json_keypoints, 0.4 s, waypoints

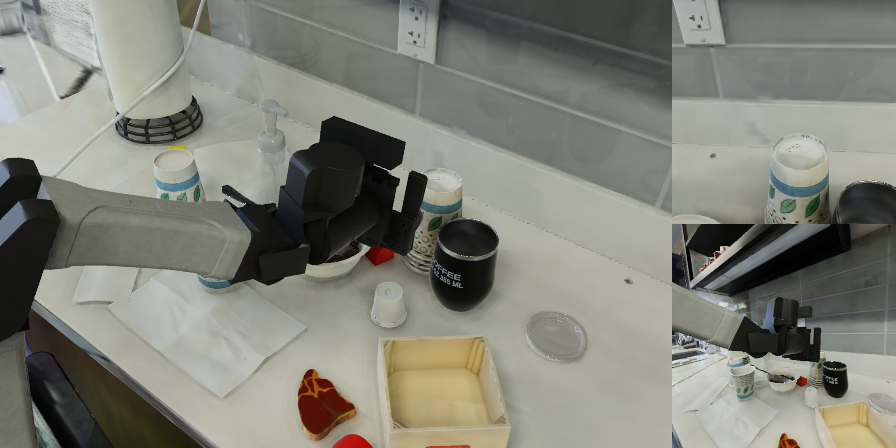R 530 -14 156, 94 28 -20, 28 -96 -2, 74. Camera 41 -487 696, 50 59 -64, 77 -64 0
{"arm": {"points": [417.2, -47.3, 180.2, 516.9, 31.1, 157.2, 543.1, -59.2, 155.4]}}

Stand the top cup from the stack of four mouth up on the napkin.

{"arm": {"points": [443.8, -62.8, 175.0, 540.9, 19.0, 152.7, 570.4, -70.3, 152.3]}}
